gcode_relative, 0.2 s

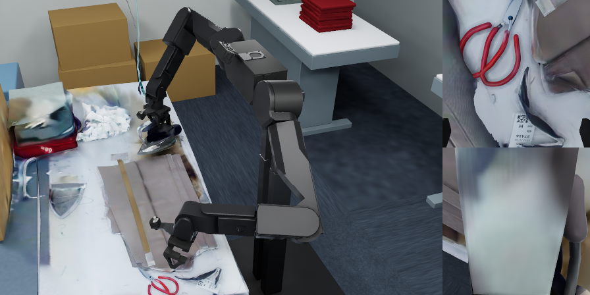R 355 -429 136, 2 2 -100, 52 -85 0, 26. L 469 309 136, 19 -14 -97, -57 -82 1, 99. Base. Camera 691 1310 1219, -28 -78 -56, -94 34 0

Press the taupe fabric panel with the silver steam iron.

T1 G91 G1 X-3.8 Y-25.5 Z-0.6 A0.2 B0.2 C-1.9 S0.0
